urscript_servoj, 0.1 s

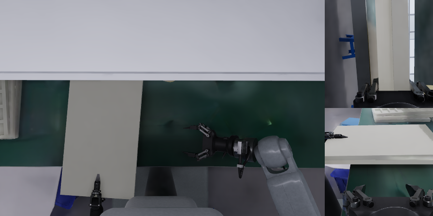R joints 85 -48 -147 119 4 -6 -67, 223 -85 112, 6 82 -57, 100 -6 1, 85. L joints 118 -73 -19 -75 -104 -8 75, 83 235 44, 100 -7 0, 0 0 100, 40. Camera 293 6 1058, 5 -1 -100, 0 -100 1
servoj([1.4843, -0.8362, -2.5626, 2.0759, 0.0700, -0.0983, -1.1618]) # right
rq_move(13) # right
servoj([2.0626, -1.2725, -0.3270, -1.3069, -1.8141, -0.1350, 1.3072]) # left
rq_move(141) # left

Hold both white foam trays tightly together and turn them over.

rq_move(12) # right
servoj([2.0381, -1.2813, -0.3230, -1.2610, -1.8127, -0.1286, 1.3266]) # left
rq_move(255) # left
